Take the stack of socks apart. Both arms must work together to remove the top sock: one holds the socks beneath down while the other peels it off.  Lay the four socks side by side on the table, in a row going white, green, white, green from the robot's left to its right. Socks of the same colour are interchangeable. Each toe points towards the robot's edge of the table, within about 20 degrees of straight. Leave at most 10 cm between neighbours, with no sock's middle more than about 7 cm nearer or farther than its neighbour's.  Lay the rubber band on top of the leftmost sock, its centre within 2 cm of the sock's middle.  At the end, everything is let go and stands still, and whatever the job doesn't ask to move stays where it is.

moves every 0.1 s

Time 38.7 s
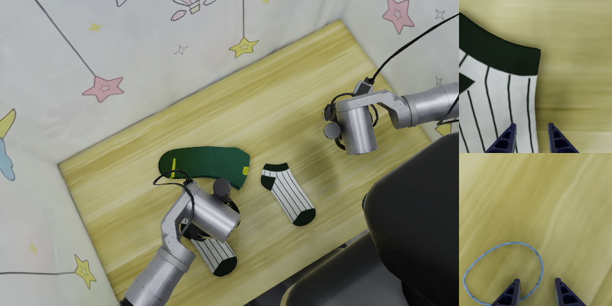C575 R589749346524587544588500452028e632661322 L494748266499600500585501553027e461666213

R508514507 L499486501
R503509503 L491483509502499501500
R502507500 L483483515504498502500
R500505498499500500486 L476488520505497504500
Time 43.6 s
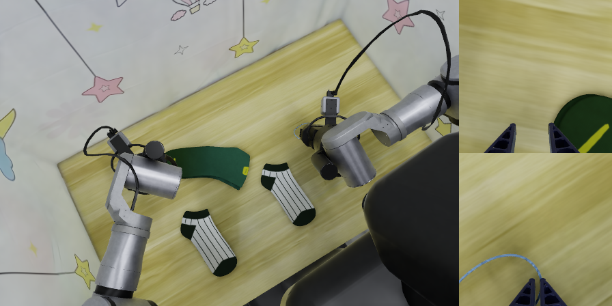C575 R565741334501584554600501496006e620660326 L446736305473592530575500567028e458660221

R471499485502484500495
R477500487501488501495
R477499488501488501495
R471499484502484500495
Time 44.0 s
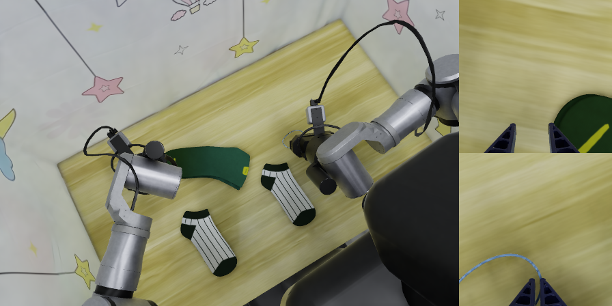C575 R554740328489583555598501518006e613662326 L446736305473592530575500567028e458660221

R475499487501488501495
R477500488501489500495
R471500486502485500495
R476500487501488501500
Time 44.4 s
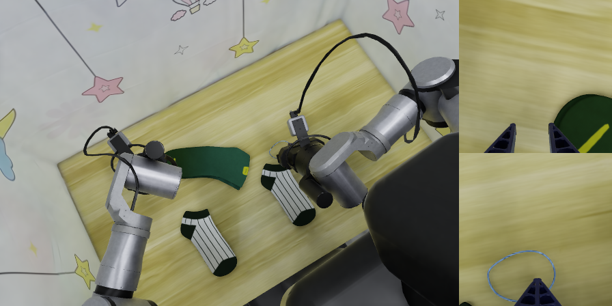C575 R544740323479582554594501535000e606663326 L446736305473592530575500567028e458660221

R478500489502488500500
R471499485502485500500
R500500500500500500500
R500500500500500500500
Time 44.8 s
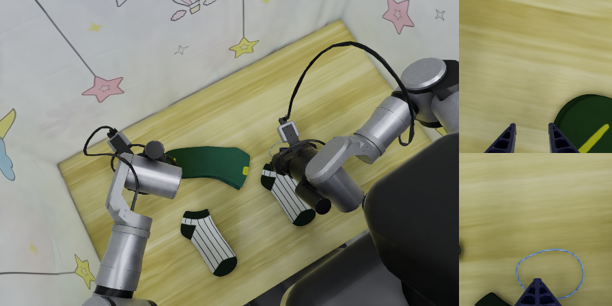C575 R539740320474581553590500544000e603663325 L446736305473592530575500567028e458660221

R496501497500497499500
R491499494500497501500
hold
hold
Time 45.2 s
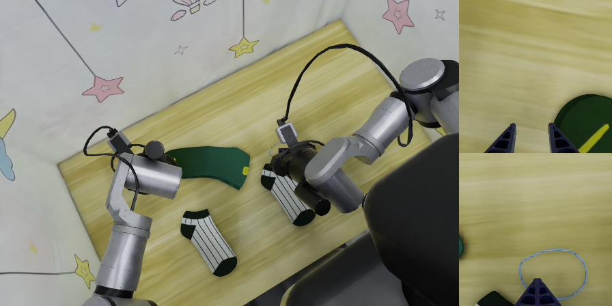C575 R538740319473581552589500546000e602663325 L446736305473592530575500567028e458660221

hold
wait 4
R504505503499500499524
R508509506499500499524
R516516512498500498518
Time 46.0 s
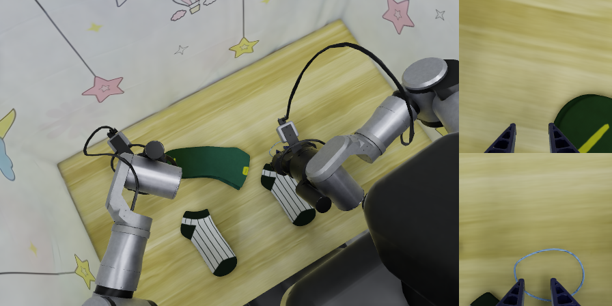C575 R539742320473582551588501547022e604662326 L446736305473592530575500567028e458660221

R520520514
R522520516498501498500
R520520513498501498500
R512514509
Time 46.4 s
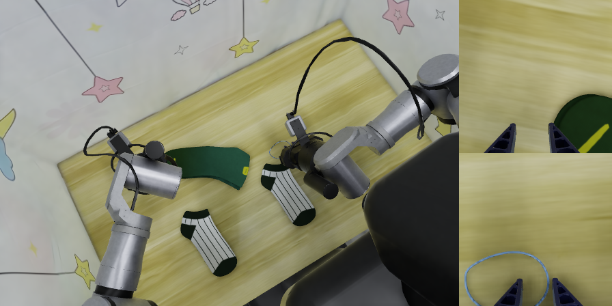C575 R546750326475584549589500546024e611661327 L446736305473592530575500567028e458660221

R506510504
R501506502
R501505501
R500503500499500499487
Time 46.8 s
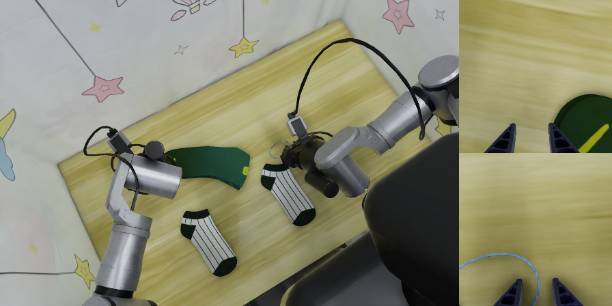C575 R547752327475583549589500546022e612662326 L446736305473592530575500567028e458660221

R501503500499500499486
R500500500500500500490
R500500500
hold
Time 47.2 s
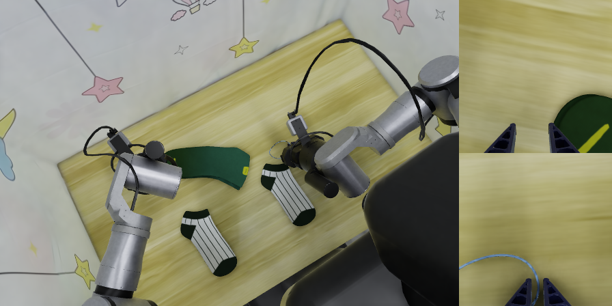C575 R547752327475583549589500546011e612662326 L446736305473592530575500567028e458660221

R501501498
hold
hold
R500501499499500500490
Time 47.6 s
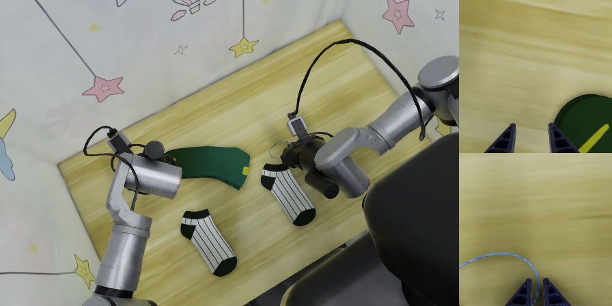C575 R547752327475583549589500546011e612662326 L446736305473592530575500567028e458660221

R500501499499500500490
hold
hold
R500498500
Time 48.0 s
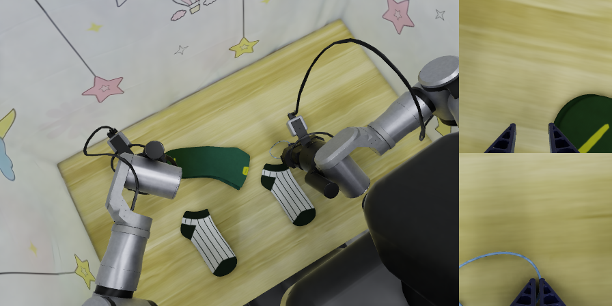C575 R547752326475583549589500546005e612662326 L446736305473592530575500567028e458660221

R500495500
R500484500499500499496
R500474501
R498475502
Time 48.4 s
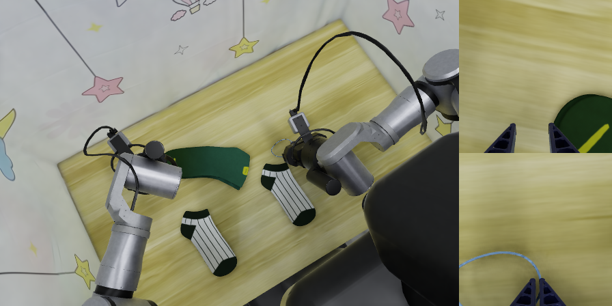C575 R548745326476584548589499545005e612659328 L446736305473592530575500567028e458660221

R498482501
R499490501
R499496501
hold
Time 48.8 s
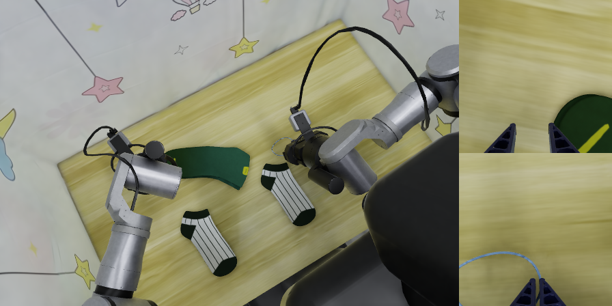C575 R548742326476584548589500546005e612657329 L446736305473592530575500567028e458660221

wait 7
R493499496500496500496
R486499492500493500496
R476499484500489501496
R471499481501487502496
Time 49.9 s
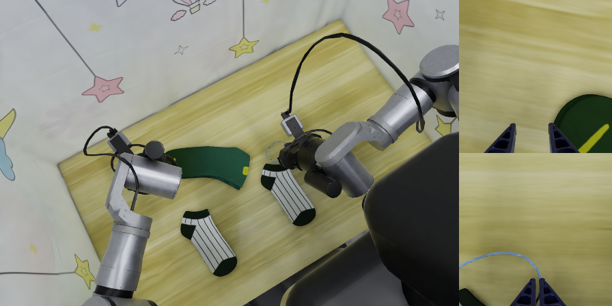C575 R541741322470584546583500556005e609657329 L446736305473592530575500567028e458660221

R475499483501489502496
R475500484501488501496
R471500482501486502496e487508495
R473499483501488502496e490508494
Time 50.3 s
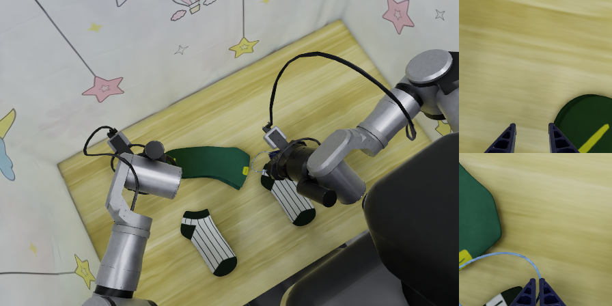C575 R530741315460582541571500570005e603659328 L446736305473592530575500567028e458660221

R475500482501489502496
R471499480501487502496
R474499482501488501496
R474499483501488501496
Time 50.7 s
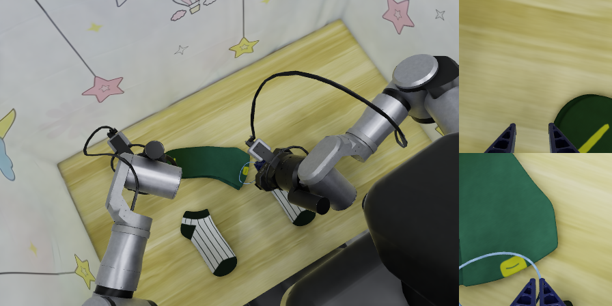C575 R519740308451580534558500581005e597660326 L446736305473592530575500567028e458660221

R471500481501486502496
R474500483501488502496e489504495
R477501481501487502496e491506494
R476502475501486502496
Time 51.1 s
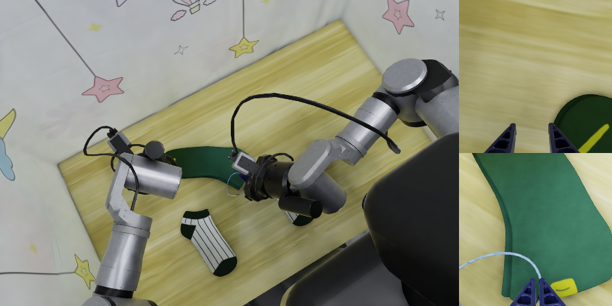C575 R510740301444579527543500590005e593661325 L446736305473592530575500567028e458660221

R481502479500489502496
R483502477500488502496
R482504473501485502496
R485503476500488502496
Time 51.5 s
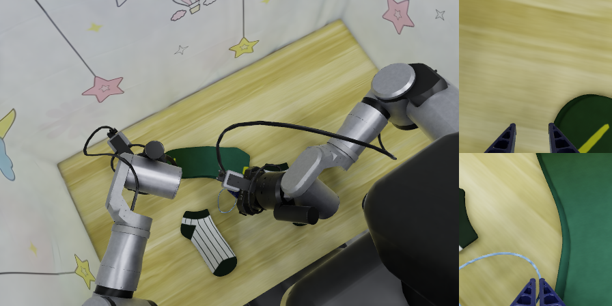C575 R501741290437577514523501597005e587662322 L446736305473592530575500567028e458660221

R486503478500489502496e494505494
R483504472500486502496e492506493
R486504475499489502496
R486504477500489502496
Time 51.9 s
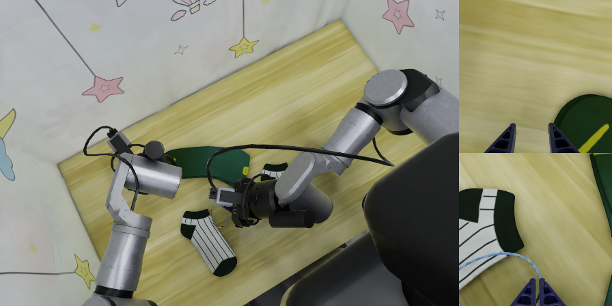C575 R496742281434575504508501600005e584663320 L446736305473592530575500567028e458660221

R483504473501485502496
R486503476500488502496
R486504479500489502496
R483506472500485502496
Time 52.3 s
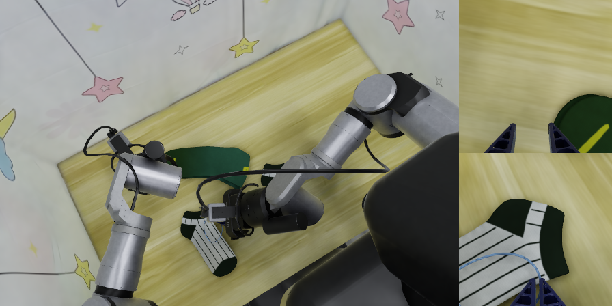C575 R489743269432572490487501599005e579663318 L446736305473592530574500567028e458660221

R488504479500490502496
R493507490500495501496e497507493
R495511490500495501496
R496510492499497500496
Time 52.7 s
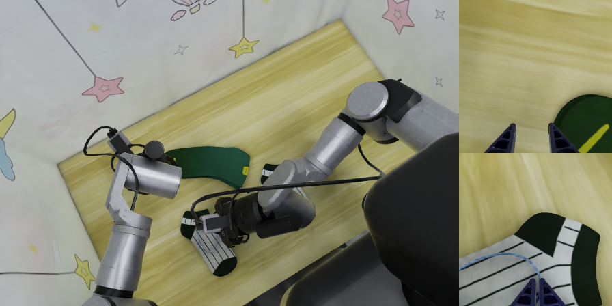C575 R485746264432571484477500597005e576664315 L446736305473592530574500567028e458660221

R499510497
R500506499500500500514
R501503498500500500506
R501501498500500500513
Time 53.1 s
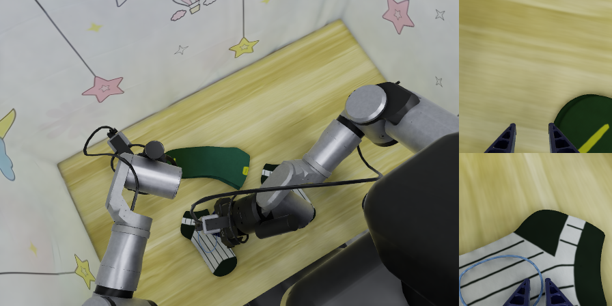C575 R485748264432571484477500597014e575665314 L446736305473592530574500567028e458660221

R501501498500500500507
R501501498500500500506
R501501498
hold
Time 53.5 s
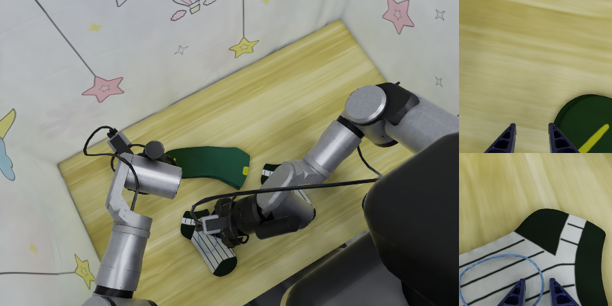C575 R485748264432571484477500597020e576665314 L446736305473592530574500567028e458660221

hold
R500494499
R501489500
R508476503501500496505
R515467506501500493505
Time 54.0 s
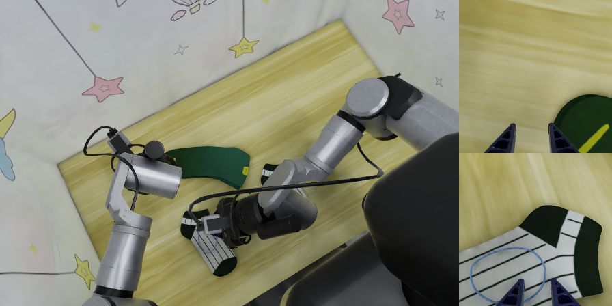C575 R488742264435574484478501597023e575661316 L446736305473592530574500567028e458660221

R513467504502499495507e500478515
R512476505502499495500e503486510
R507487502500500497500
R500494502
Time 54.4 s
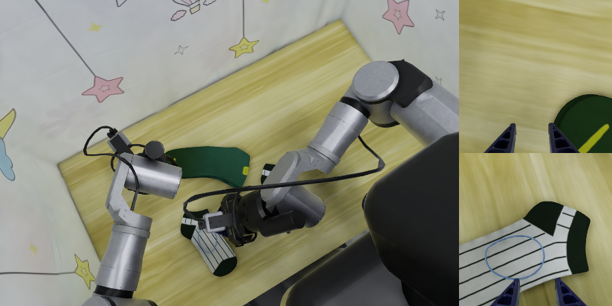C575 R492734265439578485477501597028e575655320 L446736305473592530574500567028e458660221

hold
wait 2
R500500502e500499500
R499501505499504499500e500500500
R499501508497509498500e500501499
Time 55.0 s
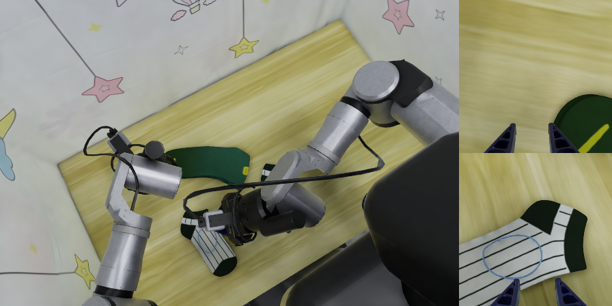C575 R492734266440579487481502598028e575655321 L446736305473592530574500567028e458660221

R499502512495514496500e500502499
R499503514494517495500e500503498
R498503517493521495500e500503498
R500503518492524495500e500504498
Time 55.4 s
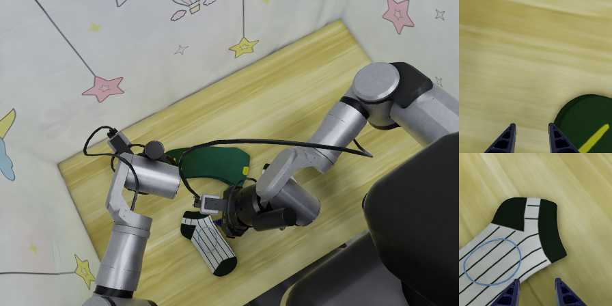C575 R492735273443582495509512599028e575656320 L446736305473592530574500567028e458660221

R502504519491526495500e501504498
R503504520490529494500e501505498
R505505521490531494500e500505497
R506504521490532494500e500505497
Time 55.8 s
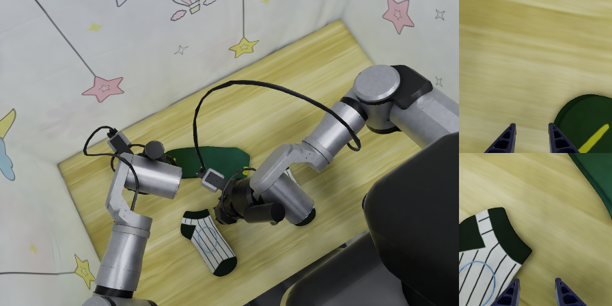C575 R494737281450587507551523583028e575658319 L446736305473592530574500567028e458660221

R509505520490533494500e501505497
R510505520490535494500e501505497
R512505518490534494500e501505497
R513504517491534495500e501505497
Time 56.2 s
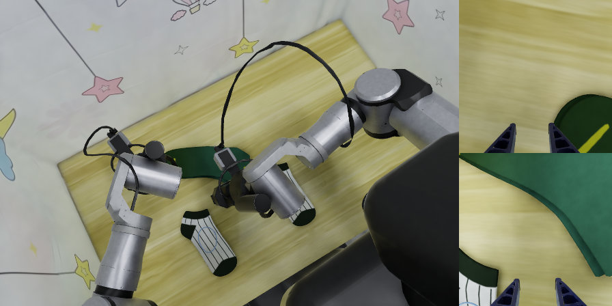C575 R499739290464592516586526544028e576660318 L446736305473592530574500567028e458660221

R514504515492534495500e501505497
R515504512492532494500e501505497
R515503511493530495500e501505497
R515503510494528495500e501504498
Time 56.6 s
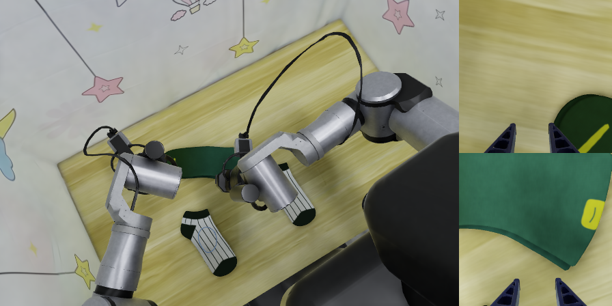C575 R506741295479596519598522497028e576661317 L446736305473592530574500567028e458660221

R514502507495526495500e501504498
R512501506496523496500e500503498
R511502504497519497500e501503499
R510502504498515497500e501503499
